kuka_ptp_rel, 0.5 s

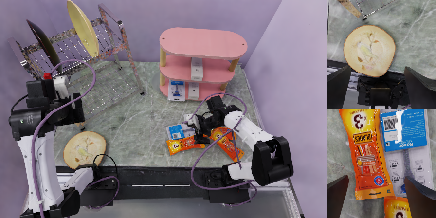R joints 15 76 46 -49 -40 -75, 203 -161 85, -4 66 -75, 100 8 2, 80. L joints 9 57 90 -84 -1 0, 174 338 316, 62 11 -78, 17 -99 0, 77. Camera -172 13 941, 52 -2 -85, -1 -100 2

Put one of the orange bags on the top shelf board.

R: PTP_REL {A1 0.67, A2 2.86, A3 0.57, A4 -2.67, A5 -0.18, A6 -5.05}
R: GRIP(81.7)
L: GRIP(77.4)
